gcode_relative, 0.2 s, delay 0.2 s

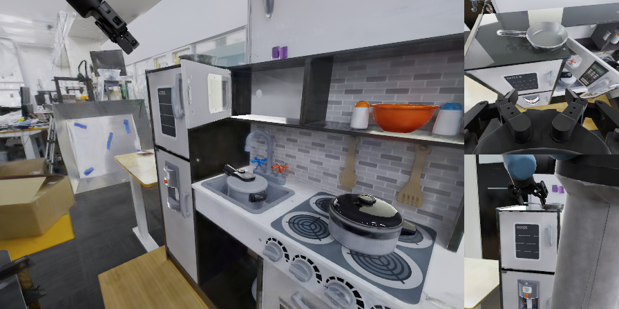R 403 280 405, 66 -12 -74, -19 -98 -1, 85. Camera 152 -359 282, 68 68 -28, 71 -71 0

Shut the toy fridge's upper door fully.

M2
